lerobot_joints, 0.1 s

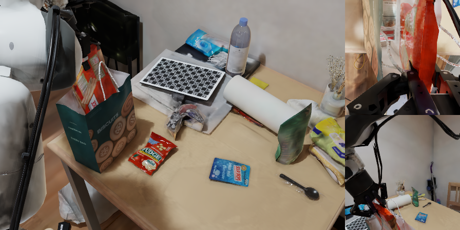R joints 30 25 22 -84 -23 85 -134, 446 377 343, -5 -45 -89, 19 -88 44, 24. Camera -8 -330 971, 54 44 -72, 64 -77 0
{"j1.pos": 29.7, "j2.pos": 25.1, "j3.pos": 22.3, "j4.pos": -84.1, "j5.pos": -22.8, "j6.pos": 84.9, "j7.pos": -134.5, "grip.pos": 27}

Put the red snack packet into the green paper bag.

{"j1.pos": 27.9, "j2.pos": 23.3, "j3.pos": 22.4, "j4.pos": -90.9, "j5.pos": -22.3, "j6.pos": 91.4, "j7.pos": -133.8, "grip.pos": 27}
